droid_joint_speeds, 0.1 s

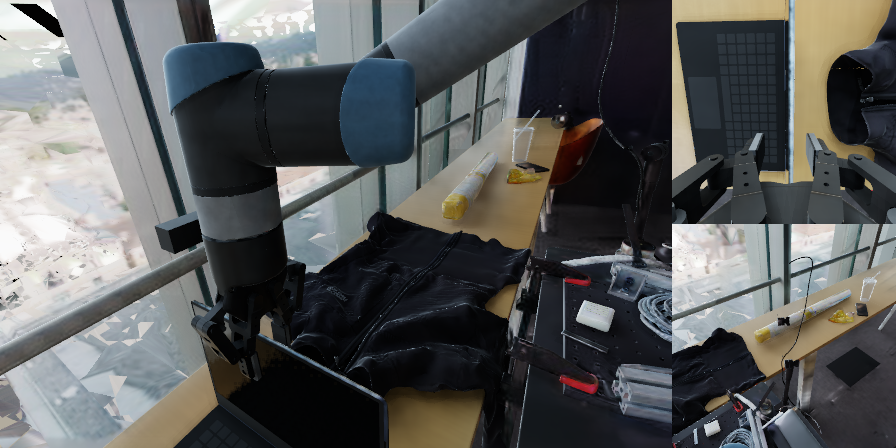R joints -156 -54 83 -120 -88 24, 579 408 199, 0 3 -100, 0 -100 -3, 38. Camera 334 578 474, 55 -72 -41, -81 -57 -8

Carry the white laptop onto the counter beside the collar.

[0.00, -0.02, -0.01, 0.03, 0.00, 0.00, 0.54]
